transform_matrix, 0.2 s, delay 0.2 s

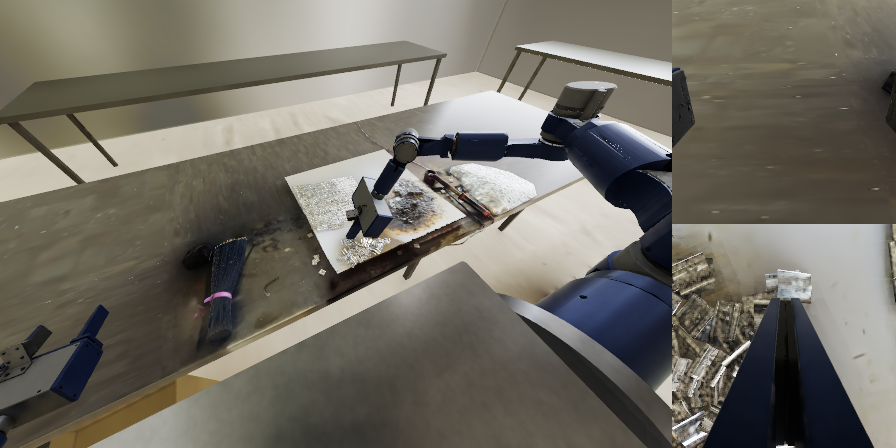R 464 -247 51, 9 34 -94, 96 -27 0, 0. L 450 398 135, 93 0 -36, -1 -100 -1, 86. Base. Head -25 50. Camera 114 -28 594, 58 -28 -76, -42 -91 0
right matrix: 0.250 0.964 0.093 0.464 0.902 -0.267 0.340 -0.247 0.353 -0.001 -0.936 0.051; gripper: 0.000
left matrix: 0.355 -0.005 0.935 0.450 -0.013 -1.000 -0.001 0.398 0.935 -0.012 -0.355 0.135; gripper: 0.086
base: 0.000 0.000 0.000
head: -0.436 0.871

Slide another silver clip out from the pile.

right matrix: 0.249 0.964 0.093 0.464 0.902 -0.266 0.341 -0.246 0.353 -0.001 -0.936 0.048
left matrix: 0.355 -0.005 0.935 0.450 -0.012 -1.000 -0.001 0.398 0.935 -0.011 -0.355 0.135
